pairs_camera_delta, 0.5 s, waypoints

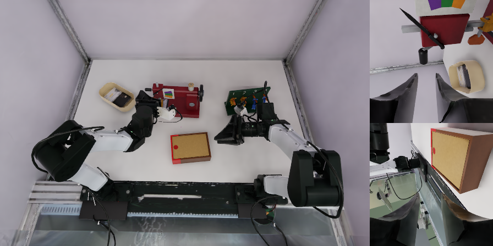R 139 59 807, -90 4 43, 40 41 82, 30. L -173 -114 868, 7 -78 62, 1 63 78, 25. Camera 874, -1 -48 -88

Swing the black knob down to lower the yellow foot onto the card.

R: position x=-1 y=+1 z=+0 rotation rx=+0.0 ry=-0.2 rz=+0.0 grip=+1 | L: position x=+3 y=-8 z=+2 rotation rx=+0.1 ry=+0.0 rz=+0.3 grip=+1
